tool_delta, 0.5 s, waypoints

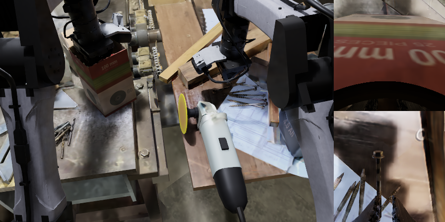R 135 526 554, 0 100 6, -29 -6 96, 15. L -201 461 540, 0 100 -2, 64 -2 -77, 21. Camera 567, -4 77 64, 100 6 0

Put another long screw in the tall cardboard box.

R501489531508500500499 L500500500499500501501
